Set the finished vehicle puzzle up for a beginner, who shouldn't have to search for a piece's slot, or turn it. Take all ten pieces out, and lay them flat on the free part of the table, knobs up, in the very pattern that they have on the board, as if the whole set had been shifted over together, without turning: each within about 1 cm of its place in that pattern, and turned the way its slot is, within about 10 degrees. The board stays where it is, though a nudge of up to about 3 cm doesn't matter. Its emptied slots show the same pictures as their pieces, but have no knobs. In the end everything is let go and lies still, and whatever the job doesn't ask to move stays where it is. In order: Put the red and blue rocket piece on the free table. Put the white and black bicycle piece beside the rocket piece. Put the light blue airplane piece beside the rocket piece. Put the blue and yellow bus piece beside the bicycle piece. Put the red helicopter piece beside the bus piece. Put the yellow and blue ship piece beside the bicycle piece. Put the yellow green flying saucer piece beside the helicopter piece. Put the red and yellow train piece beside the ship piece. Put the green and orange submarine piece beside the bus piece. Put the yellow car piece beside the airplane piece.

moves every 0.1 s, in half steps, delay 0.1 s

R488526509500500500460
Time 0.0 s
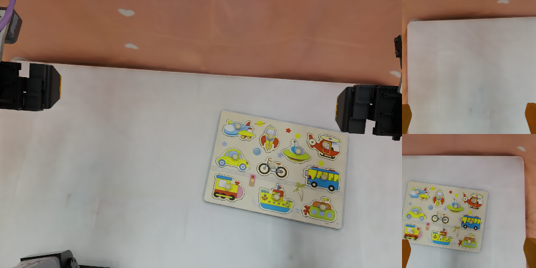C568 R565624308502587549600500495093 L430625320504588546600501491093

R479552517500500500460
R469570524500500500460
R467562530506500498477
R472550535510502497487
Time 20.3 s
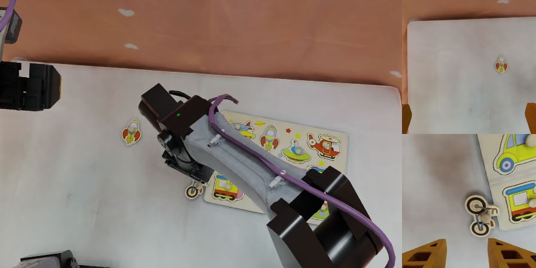C568 R494686304501600504587502450031 L430625320504588546600501491093

R513520481502542492500
R513520481502538492500
R515524481502526494500
R515526483502518494500
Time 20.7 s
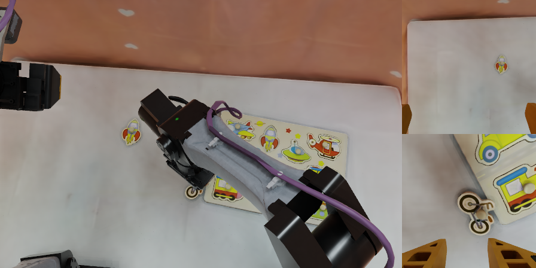C568 R495688302503600503576500435031 L430625320504588546600501491093

R513526485504510494500
R507522490506506496500
R506522492506502498500
R506522494506502498500
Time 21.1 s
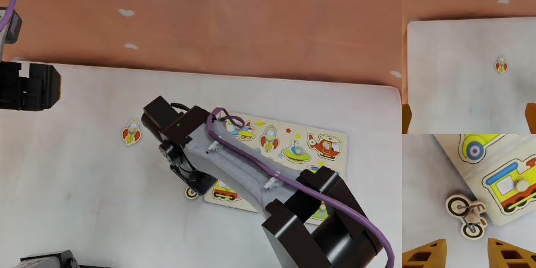C568 R496691300504600501572498431031 L430625320504588546600501491093

R506520496506502498500
R504516498506502498500
R504512498
R504510498
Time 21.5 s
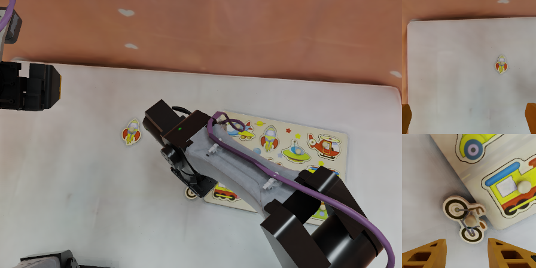C568 R496692299504600502572499431031 L430625320504588546600501491093

R506510496
R506510496
R506508496
hold
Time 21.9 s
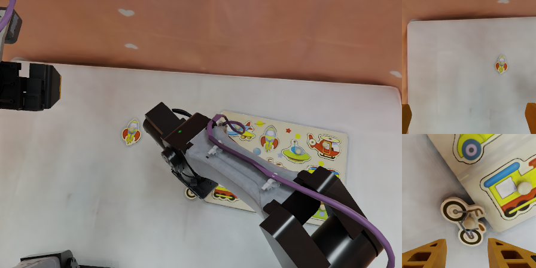C568 R497693299504600503572499430031 L430625320504588546600501491093

hold
hold
hold
hold
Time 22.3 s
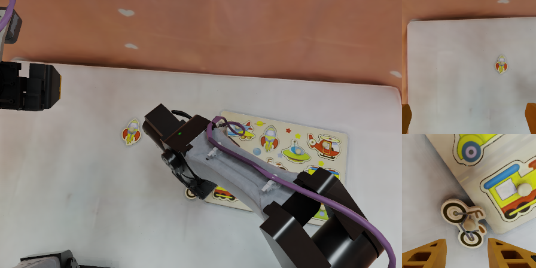C568 R497693299505600504571500430031 L430625320504588546600501491093

R504508500
R506516502
R504514502
R502516504
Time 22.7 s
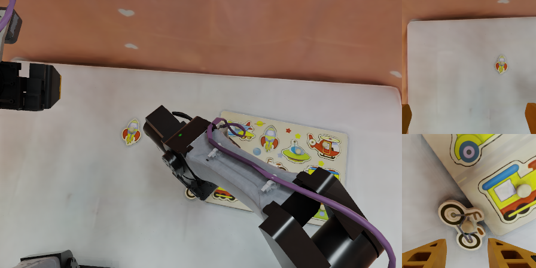C568 R497694299505600504571499430031 L430625320504588546600501491093

R502518506
R504518504
R504520504
R504522504
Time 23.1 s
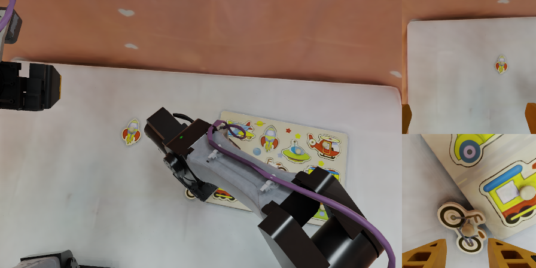C568 R497696299504600505571501430031 L430625320504588546600501491093

R504524504
R506528502
R506526502496498496500
R506524502496498496500
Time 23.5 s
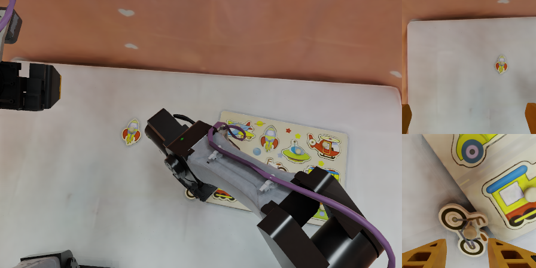C568 R497697299503600506571502430031 L430625320504588546600501491093

R506522500494498496500
R508522500494498494500
R508522498494498494500
R508522498494498494500
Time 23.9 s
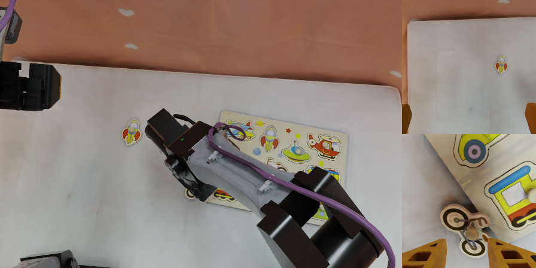C568 R497697299503600507571503430031 L430625320504588546600501491093

R506518498494498494500
R504512500
R502504502
hold
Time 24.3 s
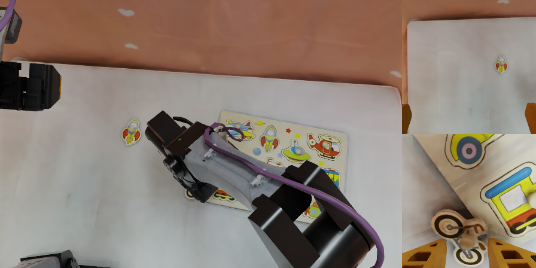C568 R497700299505600504572499431031 L430625320504588546600501491093

R500496504
R500496504
R500496504
R500496504
R498496502
R498496502
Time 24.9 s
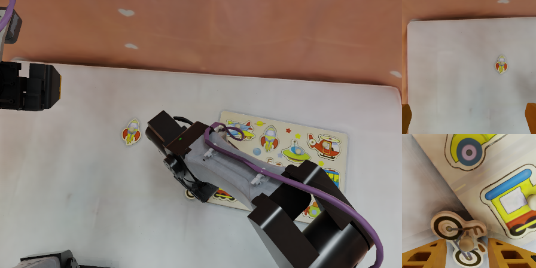C568 R498700299506600504572499431031 L430625320504588546600501491093

hold
hold
hold
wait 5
R502500498500500500469
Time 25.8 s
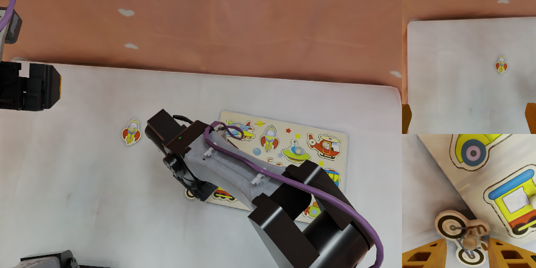C568 R497699299505600504572499431031 L430625320504588546600501491093

R502500498500500500469
R500500498500500500488
R500502498500500500489
R500502498500500500489
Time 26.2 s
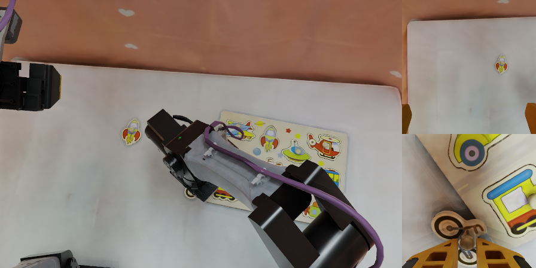C568 R497699299505600504572499431011 L430625320504588546600501491093

R500502500500500500489
R500472500
R500444500
R496432502500494502490
R490430503502486502490
R486438503502476504490
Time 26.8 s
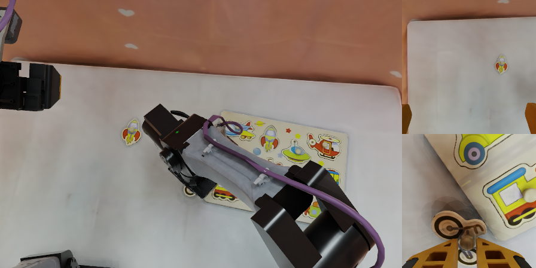C568 R497695300506600503573497432011 L430625320504588546600501491093

R478444503502470502490
R470452506502464504490
R464458506502460504490
R458470504500454502490
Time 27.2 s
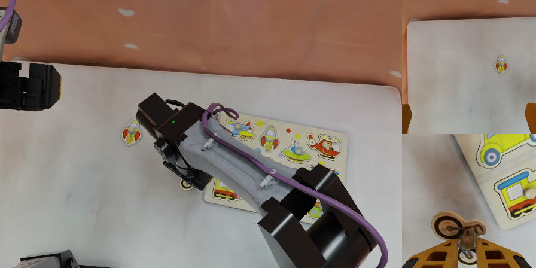C568 R494688302505600505580499440011 L430625320504588546600501491093

R456480502498450500490
R456490502498448498490
R456496500496446498490
R456496502498444498490
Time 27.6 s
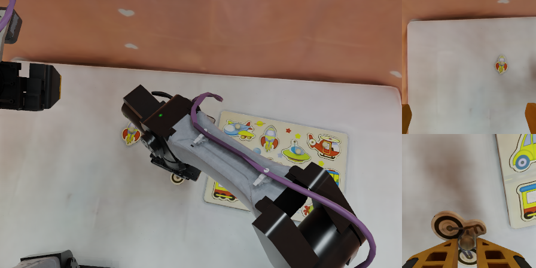C568 R488685305503600507591500459011 L430625320504588546600501491093

R452496504498442500490
R452496504498440500490
R450496503498438500490
R450498503496438500490
